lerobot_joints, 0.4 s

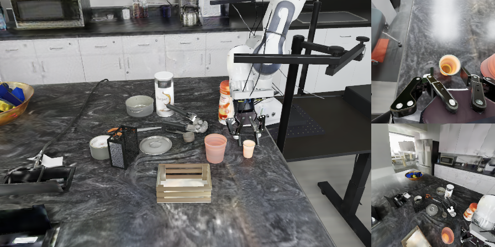R joints 3 -17 62 -154 95 153 72, 214 430 42, 2 59 -81, 100 -4 -1, 61. Camera 606 1318 685, -16 -85 -51, -98 19 -1
{"j1.pos": 3.2, "j2.pos": -17.5, "j3.pos": 62.1, "j4.pos": -154.3, "j5.pos": 95.1, "j6.pos": 153.4, "j7.pos": 72.5, "grip.pos": 67}

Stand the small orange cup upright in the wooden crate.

{"j1.pos": 1.0, "j2.pos": -12.5, "j3.pos": 64.8, "j4.pos": -153.0, "j5.pos": 100.8, "j6.pos": 157.5, "j7.pos": 65.3, "grip.pos": 66}
